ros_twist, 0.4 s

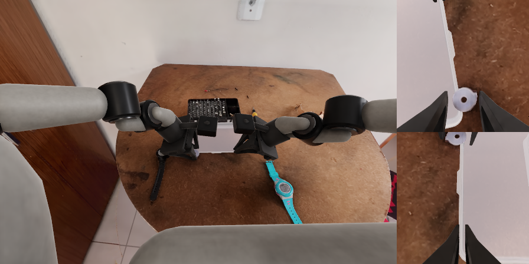R 392 -48 15, 14 65 -75, 98 0 18, 6. L 386 73 18, 2 -46 -89, -98 17 -11, 33. Base. Camera 66 58 443, 68 0 -73, -1 -100 -2

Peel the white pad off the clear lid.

right_twist: {linear: {x: 0.000, y: 0.000, z: 0.001}, angular: {x: 0.01, y: 0.00, z: -0.01}}
right_gripper: {position: 0.000}
left_twist: {linear: {x: -0.002, y: 0.001, z: -0.005}, angular: {x: 0.00, y: 0.00, z: 0.00}}
left_gripper: {position: 0.027}
cmd_vel: {linear: {x: 0.000, y: 0.000}, angular: {z: 0.000}}
